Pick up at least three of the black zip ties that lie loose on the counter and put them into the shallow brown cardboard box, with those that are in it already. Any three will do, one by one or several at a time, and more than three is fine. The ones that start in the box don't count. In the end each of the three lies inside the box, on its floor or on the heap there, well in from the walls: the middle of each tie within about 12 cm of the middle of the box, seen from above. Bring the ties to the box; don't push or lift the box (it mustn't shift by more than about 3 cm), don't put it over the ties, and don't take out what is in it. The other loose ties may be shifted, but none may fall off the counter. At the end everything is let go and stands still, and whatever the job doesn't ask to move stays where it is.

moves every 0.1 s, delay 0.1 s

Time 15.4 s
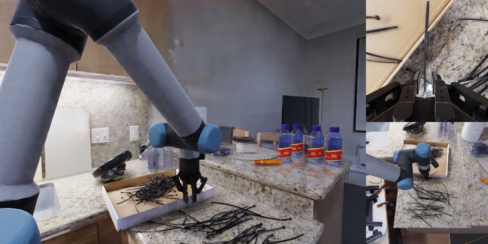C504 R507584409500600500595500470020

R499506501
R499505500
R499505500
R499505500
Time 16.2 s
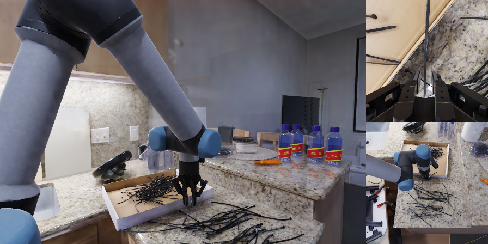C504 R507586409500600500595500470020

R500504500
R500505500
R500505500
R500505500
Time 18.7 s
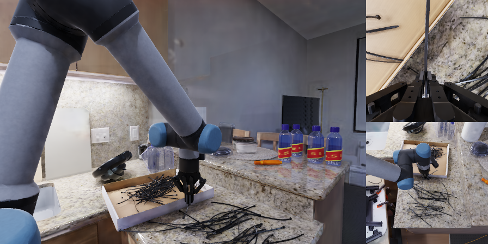C504 R507583408499600499595501469005

R502479502
R502479501
R502483502
R501489501
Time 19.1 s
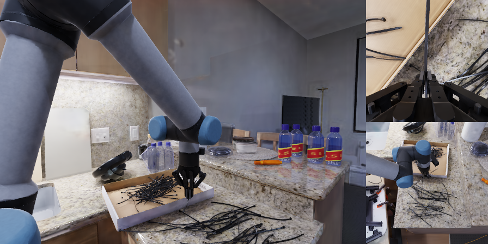C504 R507578408499600499595501469005

R501494501
R501496501
R501496501
R501497501
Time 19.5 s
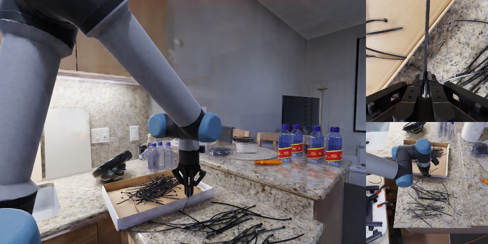C504 R507576408499600499595501469005

R501497501
hold
hold
hold
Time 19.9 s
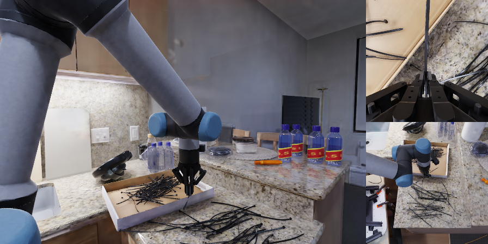C504 R507576409499600500595501469005

R499500502
R495498508500503499496
R488497516500506500496
R481496525500510500496
R475496531500512500496
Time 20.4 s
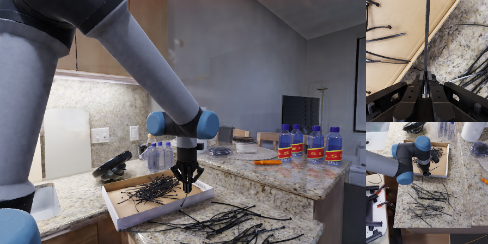C504 R505575411500600500594500466005

R469494536500514500496
R463494538499516500496
R459494539499517501496
R456494538499517501496
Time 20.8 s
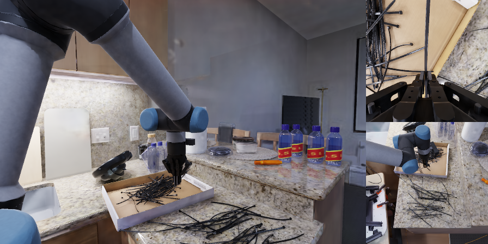C504 R493571425500600500586500449005

R456494536500516501496
R456495533500515500496
R459496528500514500496
R463498523499512500496
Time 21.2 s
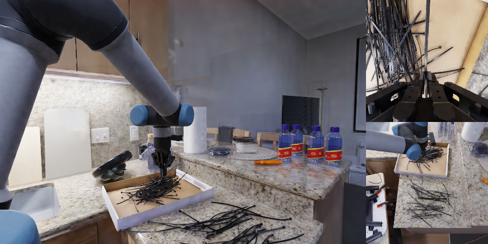C504 R478568438500600501574500432005

R471499517499509500496
R481501511499505500496
R492502504
R498503500
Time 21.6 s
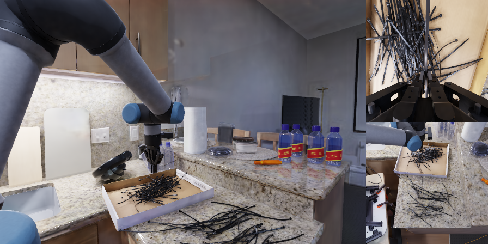C504 R469567444500600501566500425005

R499504499
R499504499
R499504499
R499504499
R499503499
hold
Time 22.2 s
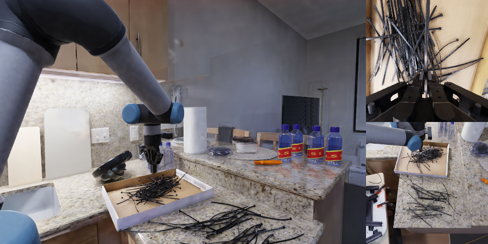C504 R468567444500600500566500425005

hold
hold
R500518501
R500551501
R500564500
